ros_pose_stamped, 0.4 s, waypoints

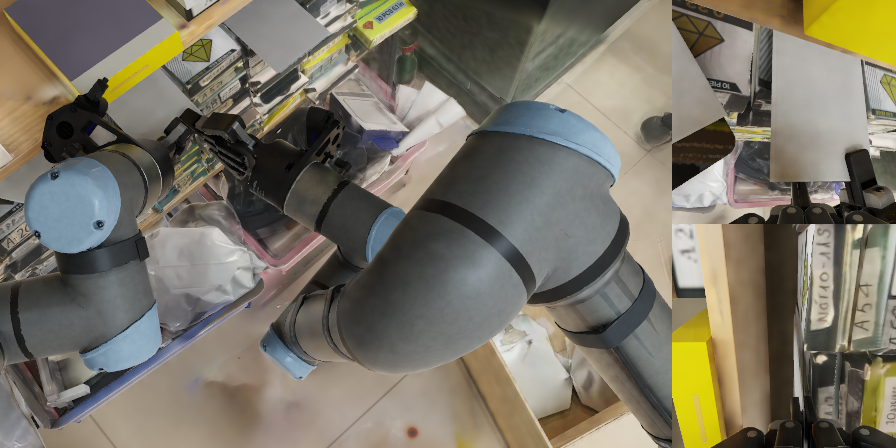R 643 90 734, 71 71 0, 0 0 -100, 5. L 599 122 730, 56 -19 -80, 45 -75 49, 0. Camera 124 10 1556, 38 -8 -92, -20 -98 0
right_pose: {position: {x: 0.6433, y: 0.0900, z: 0.7343}, orientation: {x: -0.653, y: 0.270, z: -0.272, w: 0.653}}
right_gripper: {position: 0.0047}
left_pose: {position: {x: 0.5988, y: 0.1219, z: 0.7298}, orientation: {x: 0.900, y: 0.303, z: 0.250, w: 0.187}}
left_gripper: {position: 0.0000}

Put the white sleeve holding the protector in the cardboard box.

right_pose: {position: {x: 0.6433, y: 0.0900, z: 0.7343}, orientation: {x: -0.652, y: 0.271, z: -0.273, w: 0.653}}
right_gripper: {position: 0.0003}
left_pose: {position: {x: 0.5999, y: 0.1240, z: 0.7298}, orientation: {x: 0.900, y: 0.304, z: 0.251, w: 0.186}}
left_gripper: {position: 0.0004}
